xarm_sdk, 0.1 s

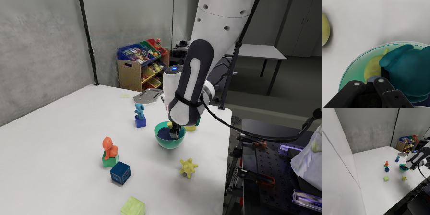R 473 -110 78, -1 -24 -97, -2 97 -24, 48. Camera 318 479 571, 33 -80 -50, -93 -38 0
arm.set_servo_cartesian([473.4, -109.5, 77.7, -166.0, -1.0, -179.0])
arm.set_gripper_position(463)

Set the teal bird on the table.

arm.set_servo_cartesian([468.7, -106.1, 130.5, -166.0, -0.8, -179.7])
arm.set_gripper_position(78)
